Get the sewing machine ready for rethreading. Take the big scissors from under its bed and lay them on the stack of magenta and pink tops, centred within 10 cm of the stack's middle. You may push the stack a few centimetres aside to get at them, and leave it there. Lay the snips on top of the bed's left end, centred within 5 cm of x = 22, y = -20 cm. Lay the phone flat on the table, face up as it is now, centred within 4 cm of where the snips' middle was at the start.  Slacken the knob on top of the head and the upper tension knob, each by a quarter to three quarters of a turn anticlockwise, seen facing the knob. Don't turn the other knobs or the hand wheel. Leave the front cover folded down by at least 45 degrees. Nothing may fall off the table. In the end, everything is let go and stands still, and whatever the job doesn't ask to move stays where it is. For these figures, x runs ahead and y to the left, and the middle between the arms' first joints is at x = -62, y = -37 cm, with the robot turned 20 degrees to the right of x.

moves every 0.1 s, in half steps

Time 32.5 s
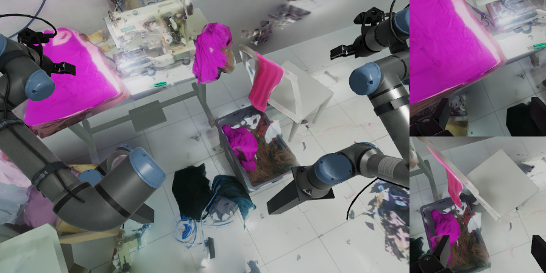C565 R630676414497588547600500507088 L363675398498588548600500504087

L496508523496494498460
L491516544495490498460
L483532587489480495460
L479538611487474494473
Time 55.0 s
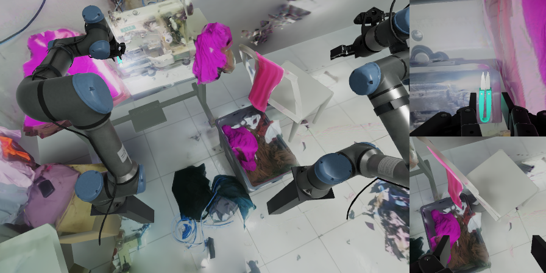C565 R630676414497588547600500507088 L382731471493597522405500468029

L497492503
L497492503
L497492503
L497494501
L497494501
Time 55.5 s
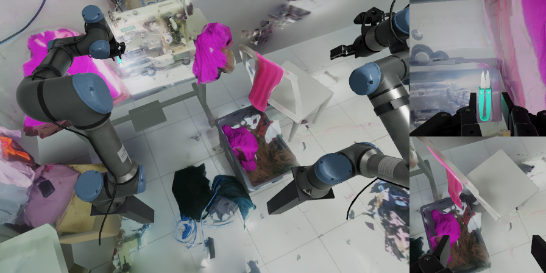C565 R630676414497588547600500507088 L382730471492597522405500468029

L497496501
hold
hold
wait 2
L489502480500500500540
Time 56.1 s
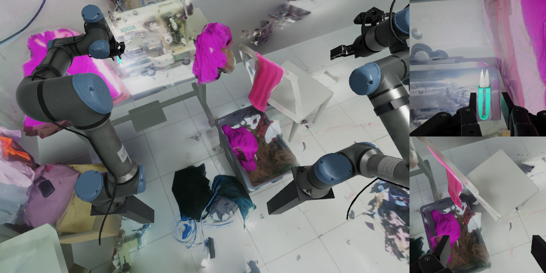C565 R630676414497588547600500507088 L381730472492597522405500468029

L479502460498500499540
L456508421495500498540
L443510398493502497540
L425512368491502496530
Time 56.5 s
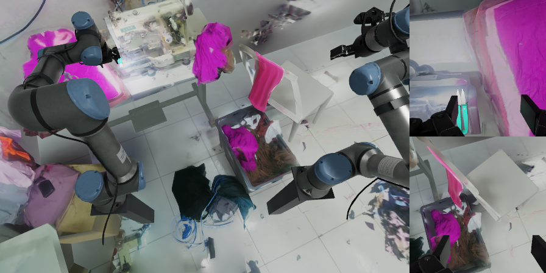C565 R630676414497588547600500507088 L373731458493598520405500468076

L421512357491500496518
L415514352490498498505
L415518352490498498500
L410520353491498496500
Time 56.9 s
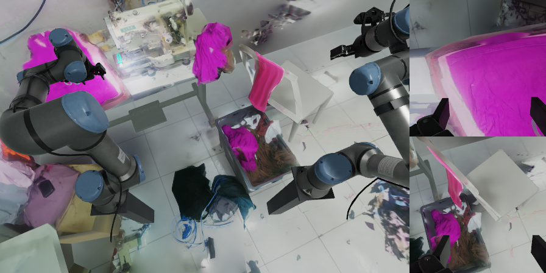C565 R630676414497588547600500507088 L357733432495599514406500467087

L410524354491498496500
L406528357493496497500
L407534360493494497500
L404540363494490495500
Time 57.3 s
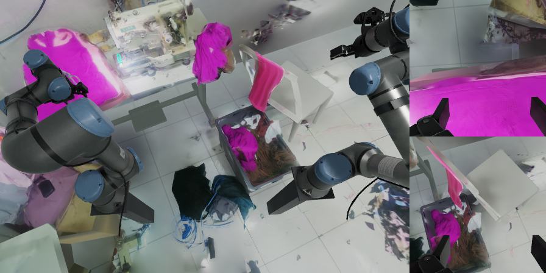C565 R630676414497588547600500507088 L340737406496599510407500464087

L402542366494490495500
L400548370493488497500
L399550374495488498500
L395556376495484498500
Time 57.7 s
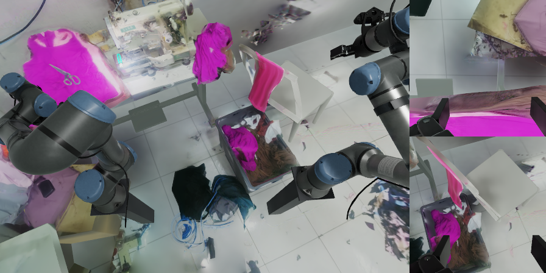C565 R630676414497588547600500507088 L324744386497600506409500458087

L393558377497484497500
L394562380497484497500
L394562380497484497500
L395562383495482496500
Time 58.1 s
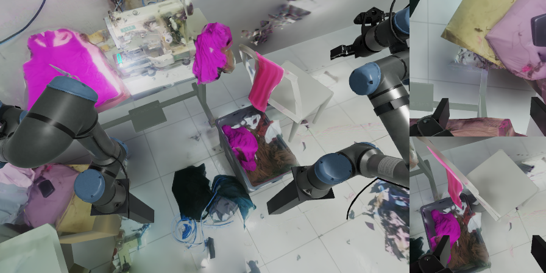C565 R630676414497588547600500507088 L301755362498600504415500448087

L396564381495482496500
L398572384496484498500
L397576388496486498500
L407596399496488498500
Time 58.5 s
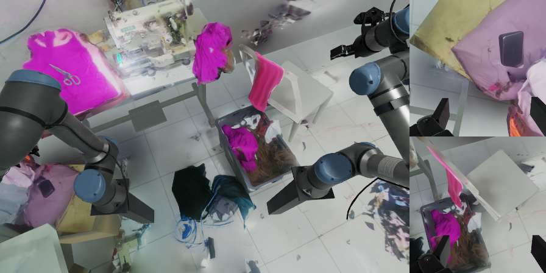C565 R630676414497588547600500507088 L283768341499600501420500440087

L416612408497488497500
L438630428498492499500
L449634442498494499500
L470622465
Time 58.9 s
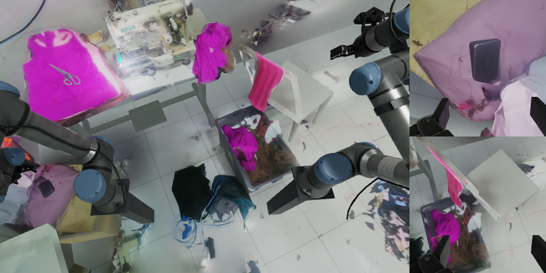C565 R630676414497588547600500507088 L271790328499600500423499436087

L483606475
L492566490
L500500500
L500500500
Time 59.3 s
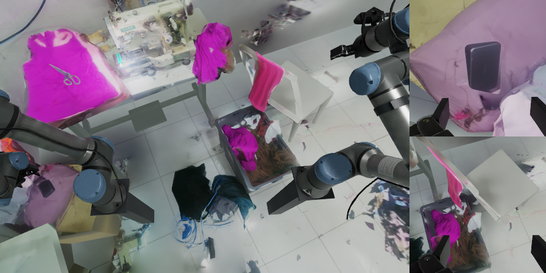C565 R630676414497588547600500507088 L270796327500600499424500436087

hold
L504494502
L504502502
L504502502
L519500493
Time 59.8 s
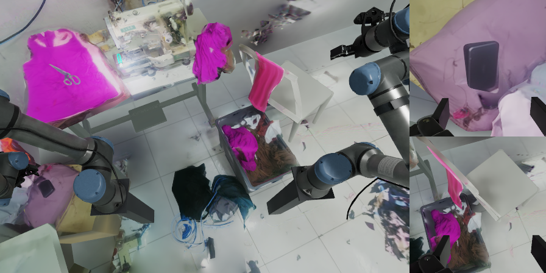C565 R630676414497588547600500507088 L270795327500600499423499436087

L533498484504500502500
L546506466518498514500
L547516453530496526500
L547524449536494532500
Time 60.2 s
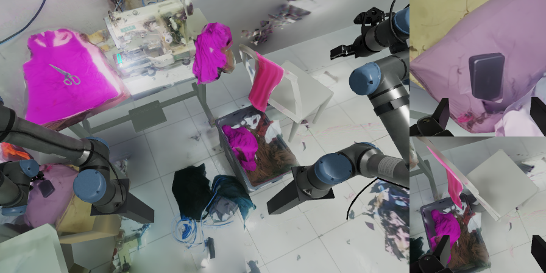C565 R630676414497588547600500507088 L278797321490599511425500434087

L541524453535494529500
L529518469526496520500
L518512480517498512500
L507504494505500504500
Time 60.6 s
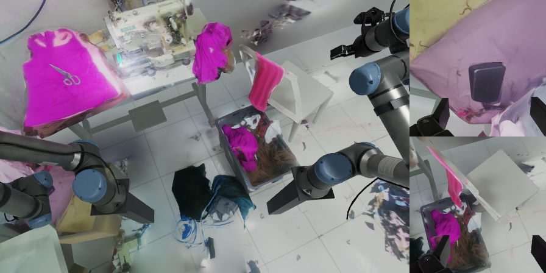C565 R630676414497588547600500507088 L283800315478594525426500433087

L503502497
hold
hold
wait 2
L496518505
